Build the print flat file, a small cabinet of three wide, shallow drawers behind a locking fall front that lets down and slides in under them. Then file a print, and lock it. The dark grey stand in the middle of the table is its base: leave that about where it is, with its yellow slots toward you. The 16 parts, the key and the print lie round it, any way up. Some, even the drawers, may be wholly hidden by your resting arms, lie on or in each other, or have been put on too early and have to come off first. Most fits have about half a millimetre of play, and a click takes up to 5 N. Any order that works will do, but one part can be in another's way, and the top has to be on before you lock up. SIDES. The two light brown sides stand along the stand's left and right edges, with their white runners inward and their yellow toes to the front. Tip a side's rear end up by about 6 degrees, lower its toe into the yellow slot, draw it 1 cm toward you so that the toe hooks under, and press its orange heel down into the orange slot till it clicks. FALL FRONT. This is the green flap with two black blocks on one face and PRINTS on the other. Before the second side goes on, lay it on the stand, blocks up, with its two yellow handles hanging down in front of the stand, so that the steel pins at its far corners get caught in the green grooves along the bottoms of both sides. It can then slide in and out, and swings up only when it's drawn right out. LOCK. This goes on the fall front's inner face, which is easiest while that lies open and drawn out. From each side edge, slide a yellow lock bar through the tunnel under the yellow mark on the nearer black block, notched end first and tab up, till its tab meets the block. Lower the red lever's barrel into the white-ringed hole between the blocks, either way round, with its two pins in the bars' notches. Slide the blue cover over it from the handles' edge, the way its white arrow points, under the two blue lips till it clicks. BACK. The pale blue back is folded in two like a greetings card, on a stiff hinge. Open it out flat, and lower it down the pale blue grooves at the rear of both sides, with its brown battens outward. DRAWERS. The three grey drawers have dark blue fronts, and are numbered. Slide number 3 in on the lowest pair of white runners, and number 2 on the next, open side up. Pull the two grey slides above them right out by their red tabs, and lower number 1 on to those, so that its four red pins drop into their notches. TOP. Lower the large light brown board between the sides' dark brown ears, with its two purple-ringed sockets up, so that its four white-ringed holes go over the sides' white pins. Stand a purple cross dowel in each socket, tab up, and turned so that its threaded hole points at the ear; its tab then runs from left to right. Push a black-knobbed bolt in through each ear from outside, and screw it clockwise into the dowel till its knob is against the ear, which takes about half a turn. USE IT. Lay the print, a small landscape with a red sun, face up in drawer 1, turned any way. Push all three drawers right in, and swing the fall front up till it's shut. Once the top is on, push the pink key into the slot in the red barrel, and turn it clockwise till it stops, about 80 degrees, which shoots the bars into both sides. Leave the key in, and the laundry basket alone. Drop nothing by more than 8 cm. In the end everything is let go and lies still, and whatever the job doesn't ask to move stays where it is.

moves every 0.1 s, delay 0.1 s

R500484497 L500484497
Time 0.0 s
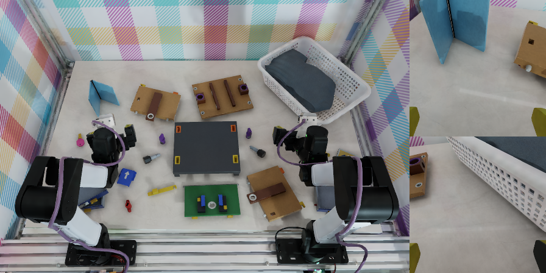C560 R572725389493546589599510503093 L418723387482544588598497522093

R500468494 L500469494
R496446485501494499476 L505447486499507500476
R491431479502487499476 L510433481499513500476
R480444468501473498488 L521445474496527500487
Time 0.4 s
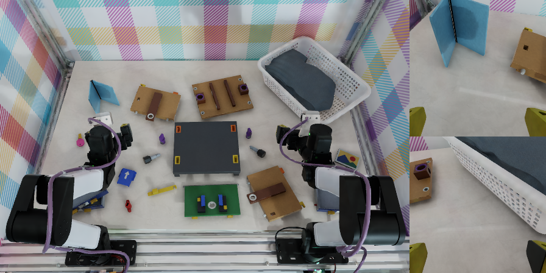C560 R572711385491543590599509505070 L420710384486543589598496518070

R471467458498461498500 L528468466491538501500
R461490449498452498500 L535493460490546501500
R454494446502447500500 L543500458492552500500
R450485446511447504500 L549492458501555497500
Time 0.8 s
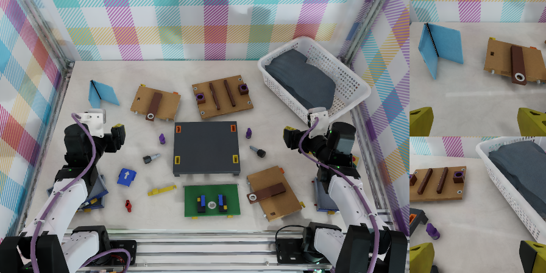C560 R567704374463543582592507537070 L424701374515547587599496485069

R451478447517449507500 L552484457509556495500
R457479453519457508500 L551477458516553492500
R464484458517465508500 L549476457521550491500
R474488469512476506500 L542480461520541490500
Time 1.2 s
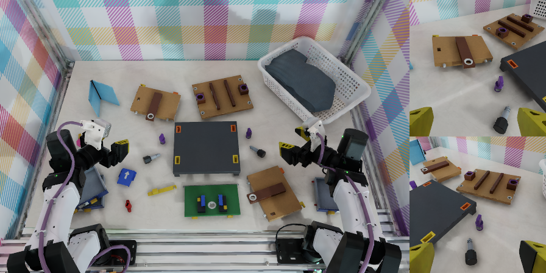C560 R557700363432530567571504571070 L435698365555538574582493443069

R483488480509484504500 L535483465518534491500
R490489487507490503500 L524483477515523494500
R493492490504493502500 L515483487513515497500
R495494492503495502500 L508487492510509498500
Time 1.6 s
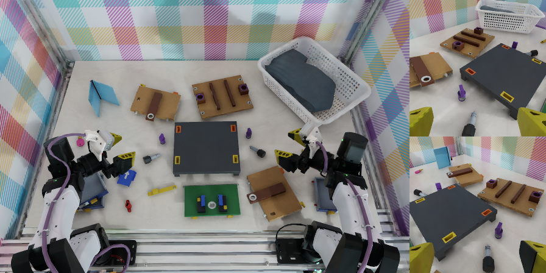C560 R553698360425525561563502577070 L442697357574527562565494425069

R495494493503495502500 L505490494508506499500
R496496494502496502500 L504492495506504499500
R497498496 L503492496505503500500
R499500497 L502494497504502500500
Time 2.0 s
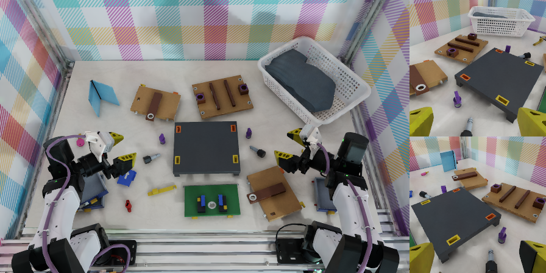C560 R552696358422522559560501580070 L443695356576524560563496422069

L501496498503502500500
hold
hold
hold
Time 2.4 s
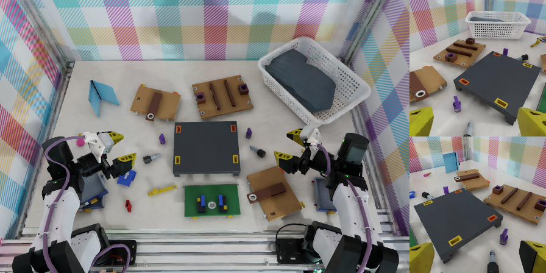C560 R552696358422521558560500580070 L443694356578522559561499421069

hold
hold
R498508494491500493485
R496514488484498486485
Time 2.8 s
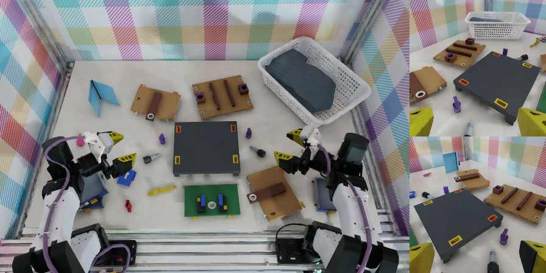C560 R552697357421523558559502580062 L443694356578521559561499421069

R495519484477495475492
R494525480474492466500
R494536475472488461500
R498542471471486457500
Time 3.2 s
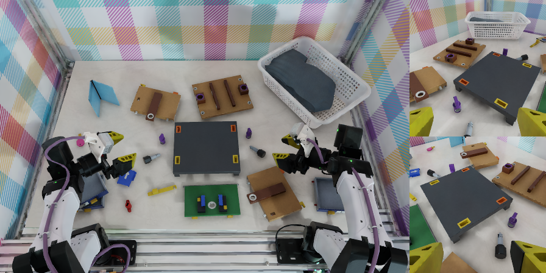C560 R548700354426551544553503585055 L443694356578521559561499421069

R502540471475484454500
R505534474480481453500
R509530476484479453500
R512527478487478453500
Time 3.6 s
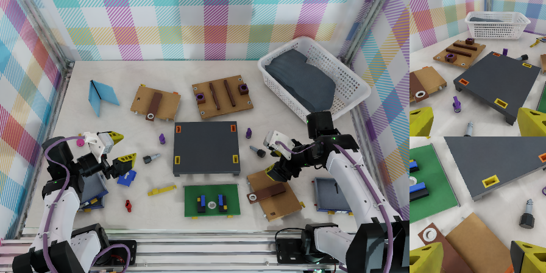C560 R545710346448584515533503594055 L443694356578521559561499421069

R513524481491476454500
R514521483493474454500
R515518486496473455500
R515516488498471456500
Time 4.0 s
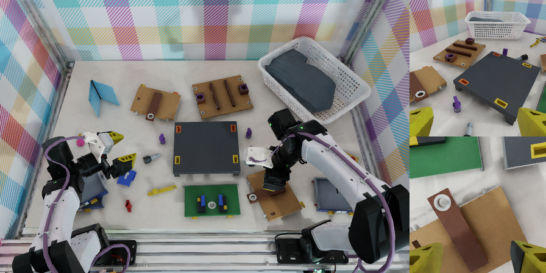C560 R543717339483599497504504600055 L443694356578522559561498421069

R516513490500471458500
R515510492501472460500
R515506496502476466500
R515502499502480471500
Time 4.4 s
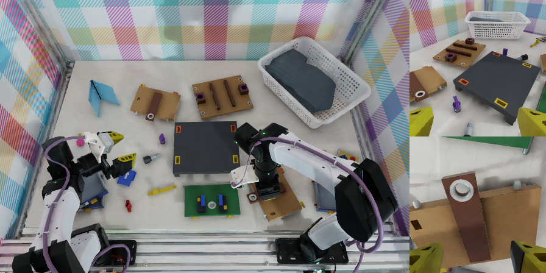C560 R543723334518598495476509597055 L443694356578522559561498421069

R515497503503487479500
R513494504503492485500
R512493505502496489500
R510493504501497491500
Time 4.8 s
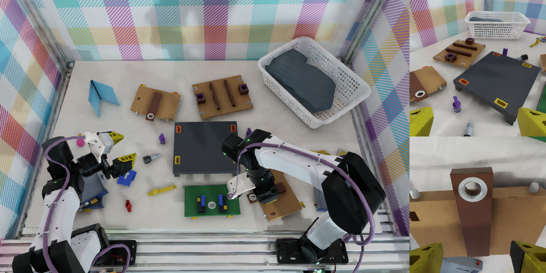C560 R544724334528596499469510594055 L443694356578522559561498421069

R509493503501497491500
R508494502500497492500
R508495501500498493500
R506498500500498495500
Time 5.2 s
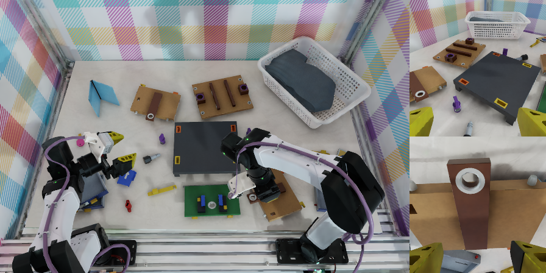C560 R546722335532595500468511594055 L443694356578522559561498421069

R504498499500499497500
hold
hold
hold
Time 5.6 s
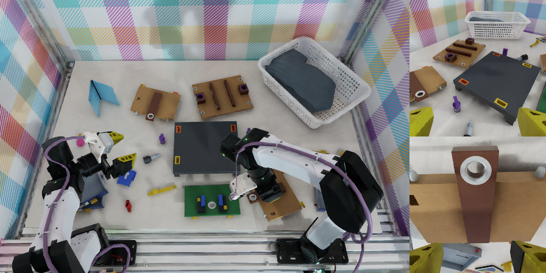C560 R547722335535594501467512594055 L443694356578522559561498421069

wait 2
R503509501500500500500
R505515501
R508520501501499499500
R508522502
R505518504
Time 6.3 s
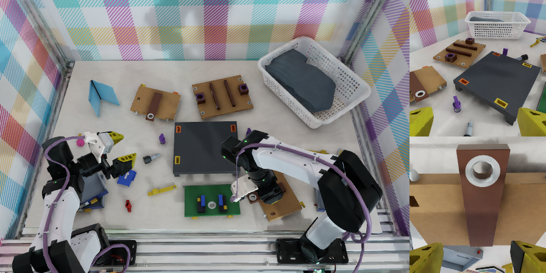C560 R549725334538593500466514593055 L443694356578522559561498421069

R502515506503500502500
R502515505503500502500
R504516504
R505516503
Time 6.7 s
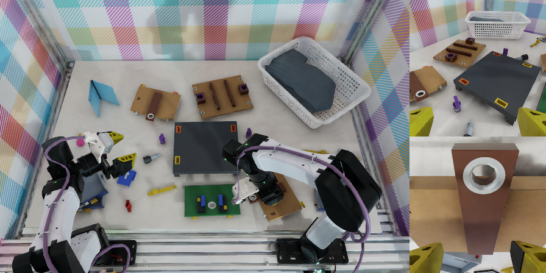C560 R549727334537593501465513593055 L443694356577522559561498421069

R504516504
R503515504
R502512504
R502510504
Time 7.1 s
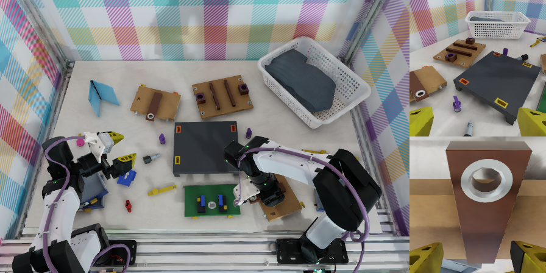C560 R550730334537593501464513593055 L443694356578522559561498421069

R502508503
R502508502
R503508502
R503508502
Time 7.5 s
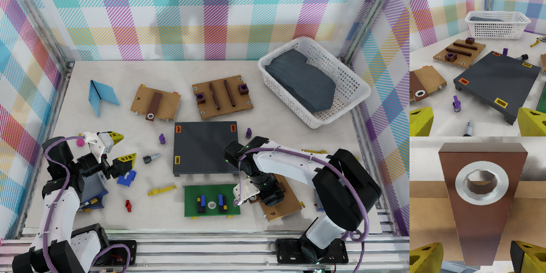C560 R550730335537593502464512593055 L443694356578522559561498421069

R502506502
R499503502
R499501502
hold
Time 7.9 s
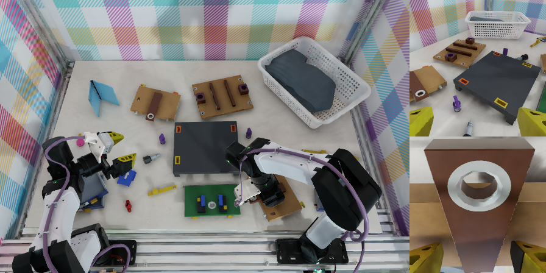C560 R551732335536593503465511593055 L443694356578522559561498421069

hold
hold
hold
R501500499499500500460
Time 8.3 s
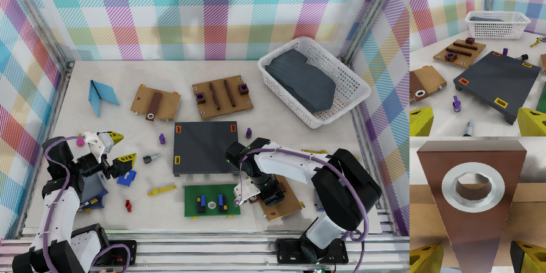C560 R550732335536593503465511593055 L443694356578522559561498421069

R501500499499500500460
R500500499499500500465
R500500499500500500470
R500500499500500500470
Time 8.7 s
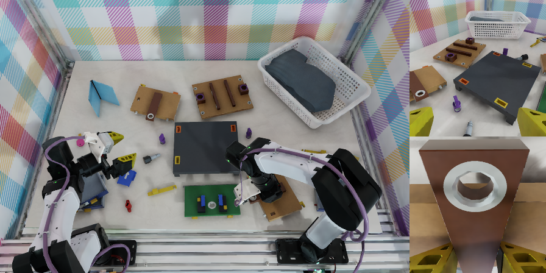C560 R551732335536593503465511593030 L443694356578522559561498421069

R500500499500500500470
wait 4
R501491499
R501481498
R499470501497502502490
R497458505496504505490
R489449517491510518490
R484446523486514528490
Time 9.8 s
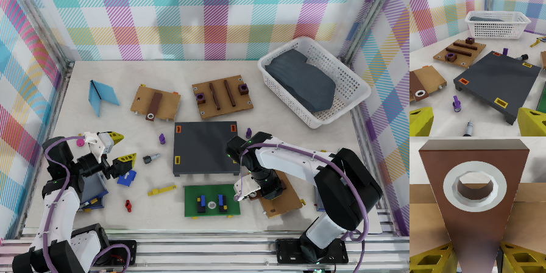C560 R550725339532595499469512594030 L443694356578522559561498421069

R480446526484515537490
R474448524484512542490
R467455521486509546490
R463459521490508549490
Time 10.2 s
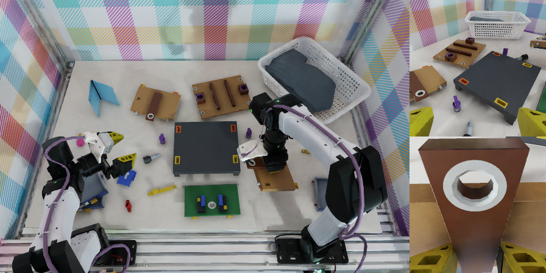C560 R547712352495599488484511598030 L443694356578522559561498421069

R459463525496508552490
R456465530501508554490
R453469538506508557490
R450471547511508559490
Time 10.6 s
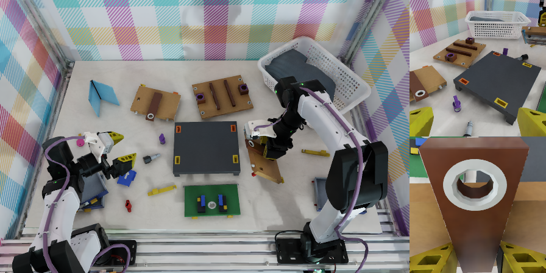C560 R540707359454588488492510599030 L443694356578522559561498421069

R452475549514505558490
R454475550516503557490
R460474546516501550490
R466472540516500544490
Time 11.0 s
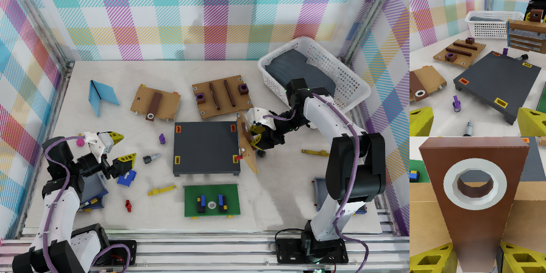C560 R530709371421562498498501600030 L443694356577522559561498421069

R475475529513499534490
R482481520511498526490
R487480514508497520490
R490478511507497517490
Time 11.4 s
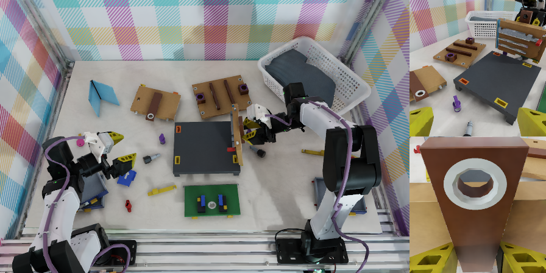C560 R526711376412548503500494600030 L443694356577522559561498421069

R491475508506498515490
R492474507505498514490
R492475506505498514490
R492474505505497514490
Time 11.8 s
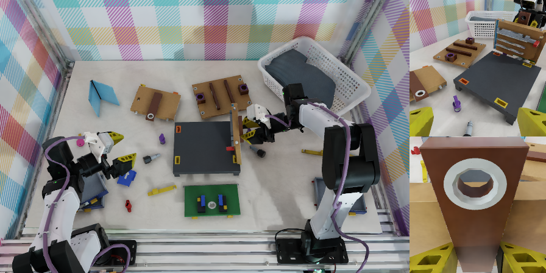C560 R526711377411546503500493600030 L443694356577522559561498421069

R493476504504497513490
R494479502503497511490
R495482501502498508490
R496486501502498506490
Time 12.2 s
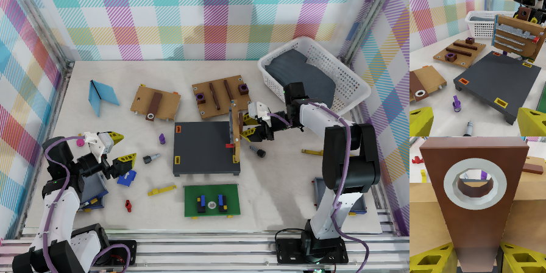C560 R524708377408539503500491600030 L443694356577522559561498421069

R497489501501499504490
R498492502
R499496501
hold
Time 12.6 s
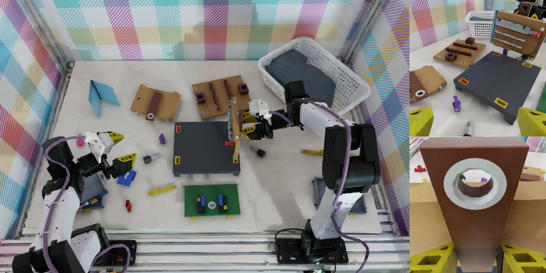C560 R524705378406535503499490599030 L443694356577522559561498421069

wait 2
R501504500501500500490
R501508501
R502510501
R502513500501500500490
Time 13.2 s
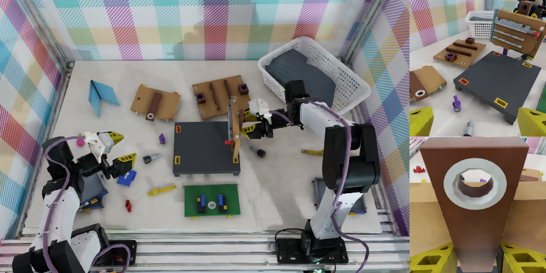C560 R523705379406535504499488599030 L443694356577522559561498421069

R502517499
R502520498
R502523496
R502521495
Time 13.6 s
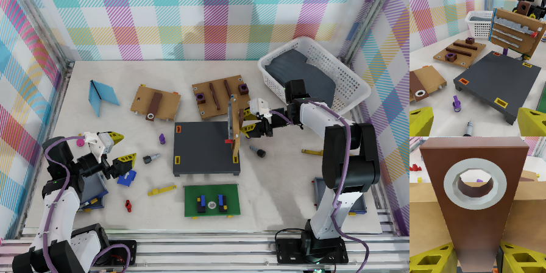C560 R524706380406534505500485599030 L443694356577522559561498421069

R502518494
R502515494
R502515494
R502514494
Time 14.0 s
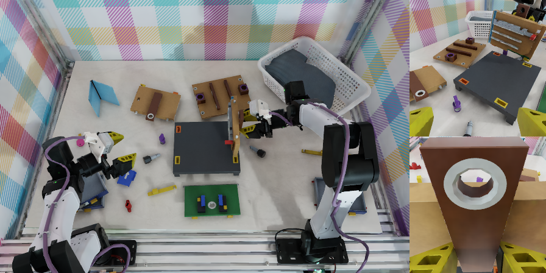C560 R524707380406534505500485599030 L443694356577522559561498421069

R502514494
R501513495
R501508497
R501503499
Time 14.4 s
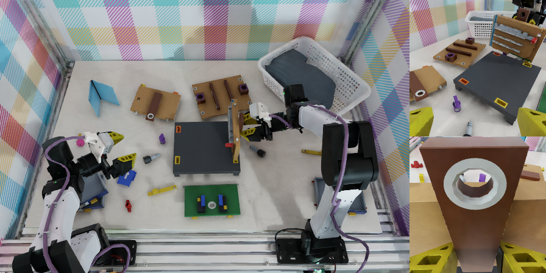C560 R524710378406535503499489599030 L443694356577522559561498421069

hold
hold
hold
hold
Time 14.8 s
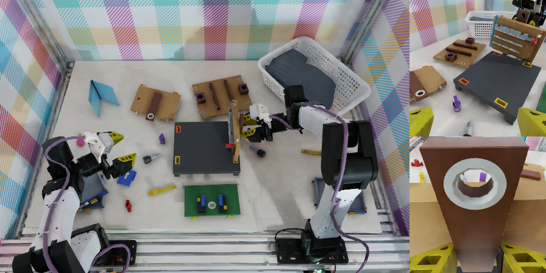C560 R524710379406535504499488599030 L443694356577522559561498421069

R499502500
R499505500
R498507500
R498510499
R497508500
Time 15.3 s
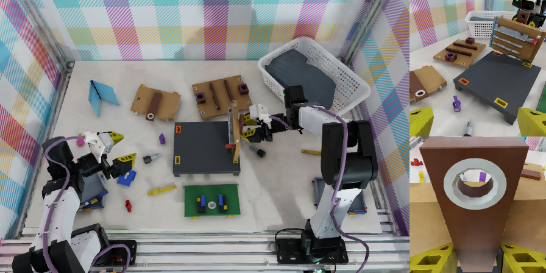C560 R524711379406534504499487599030 L443694356577522559561498421069

R496508501
R499506500
R502505499
R501505499
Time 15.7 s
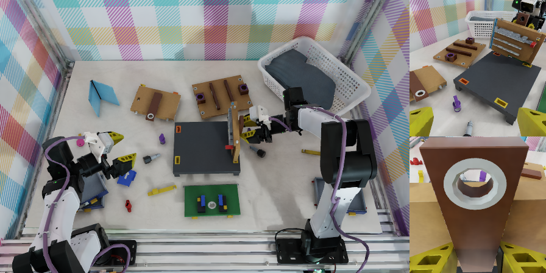C560 R524712379406534504499487599030 L443694356577522559561498421069

R499506499
R499506499
R499505500
R499504500
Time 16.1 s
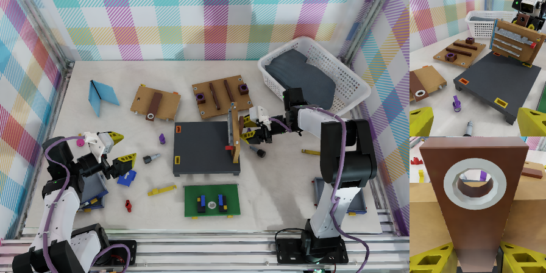C560 R524713378406534504499487599030 L443694356577522559561498421069

R499504500
R499503500
R499503500
R499503500
R500503500
R500503500
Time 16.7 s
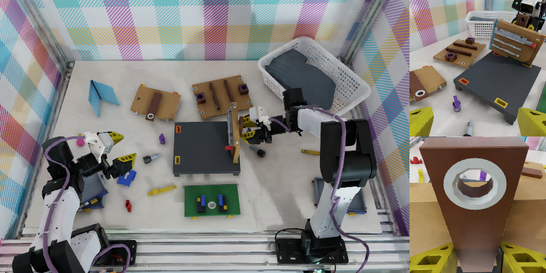C560 R524713379406534504499487599030 L443694356577522559561498421069

hold
hold
hold
hold
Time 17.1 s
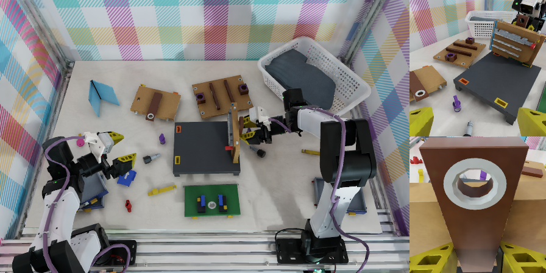C560 R524714378406534504499488599030 L443694356577522559561498421069

R500501497498501499490
R500501494497501499490
R500502492496500500490
R501502489496500499490
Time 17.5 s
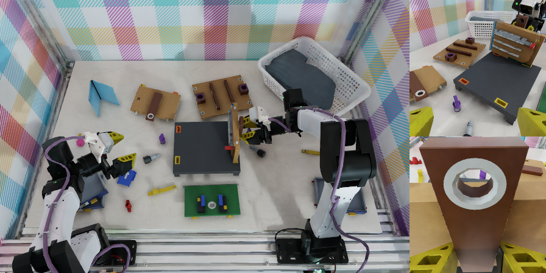C560 R524714379406534504501489599030 L443694356577522559561498421069

R500501489496500499490
R500501490497500499490
R500501490
R500500490
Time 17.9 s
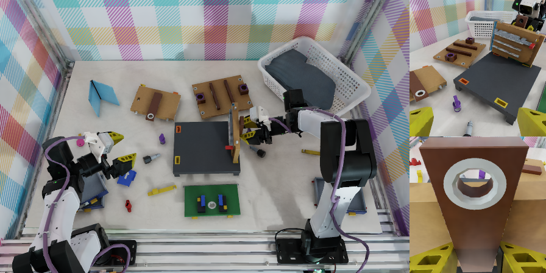C560 R525714379406533505501490600030 L443694356577522559561498421069

R499500490
R499500490
R499500491
R499500493
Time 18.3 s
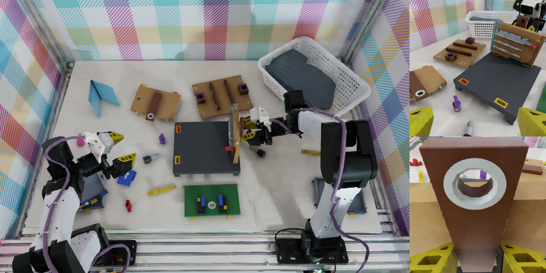C560 R525714377406533504501491600030 L443694356577522559561498421069

R499500495
R500500497
R500501498
R500501498
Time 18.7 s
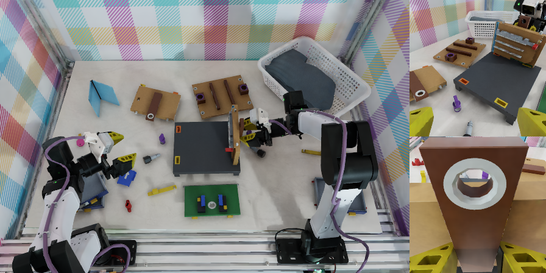C560 R524714377406534504501490600030 L443694356577522559561498421069

hold
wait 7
R501504499496500499490
R501506500494500498490
R502509500493501498490
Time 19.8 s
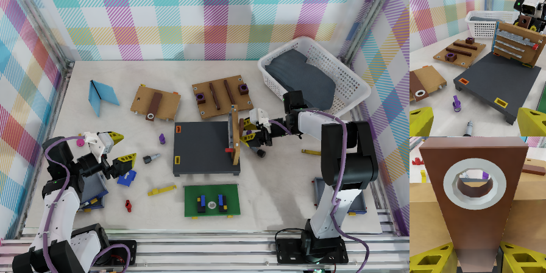C560 R524714376406535504500490599030 L443694356577522559561498421069

R503512501491501498490
R504514502489502498490
R504517502487502497490
R505519502487502497490
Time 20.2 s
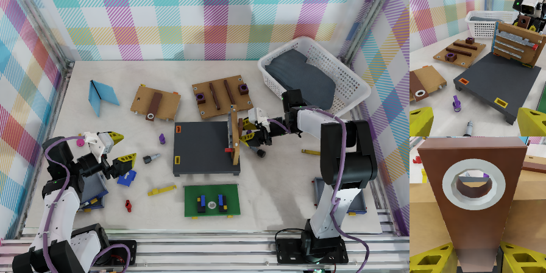C560 R524714377407536502499492600030 L443694356577522559561498421069

R505520502487503496490
R505519501488503496490
R506519500489503497490
R506518500490503497490
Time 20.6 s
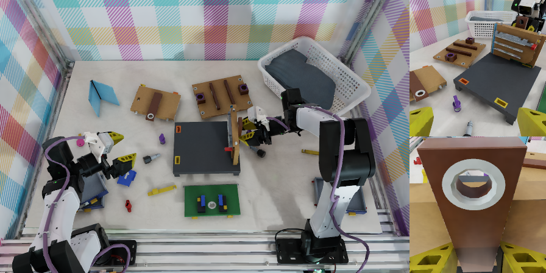C560 R524715377407537501499495600030 L443694356577522559561498421069

R506518500490503497490
R506518500490503497490
R506518500490503497490
R505518499491502497490
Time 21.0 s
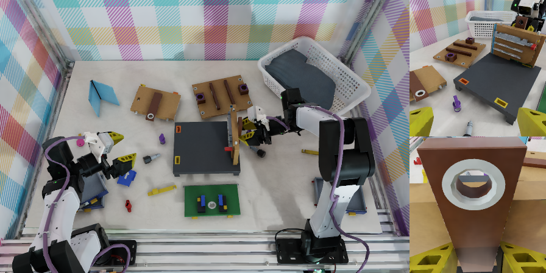C560 R524715378407537501500497600030 L443694356577522559561498421069

R503517497492502497490
R503516497493502497490
R503515496494501496490
R504515497494502496490
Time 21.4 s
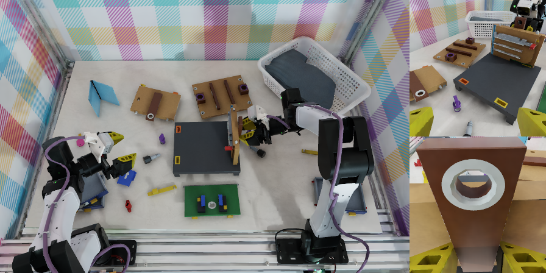C560 R524715378407536500500499600030 L443694356577522559561498421069

R504515497494502496490
R504515497494502496490
R503515497494501496490
R503515497494501496490
R503515496494501496490
R504515496495502496490
R504515497495502496490
R503515496495501496490
R503514496495501497490
R503514496495501497490
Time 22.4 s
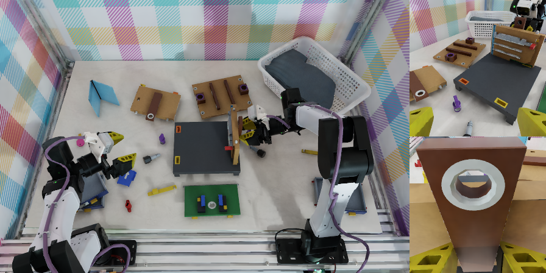C560 R524715378407536500500499600030 L443694356577522559561498421069

R503514496495501496490
R502514496495501496490
R502514496495501496490
R503514496495502496490
R503514497495502496490
R503514496495502496490
R503514496495502496490
R503514496495502496490
R501507498498501498490
R500500500500500499490
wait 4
R501501500500501499523
R501501500500501499523
R500500500501500500521
